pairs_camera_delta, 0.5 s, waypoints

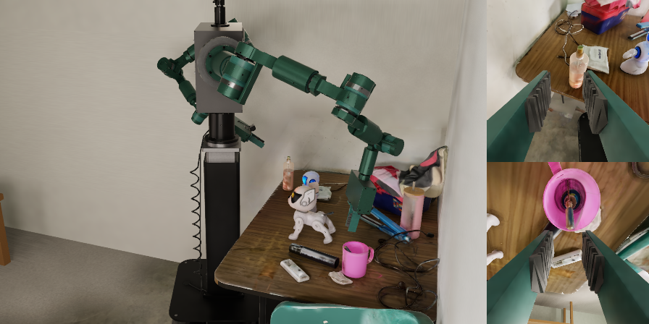R 349 205 1665, -17 93 32, 4 34 -94, 27. L 79 -85 2339, 82 54 20, 1 34 -94, 30. Base. Camera 936, 0 -94 -34

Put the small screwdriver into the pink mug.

R: position x=-14 y=-29 z=-14 rotation rx=+0.5 ry=+2.3 rz=-7.7 grip=+1 | L: rotation rx=+0.0 ry=+0.1 rz=+0.0 grip=-1 | base forward=+0 left=+0 turn_left=-0.1
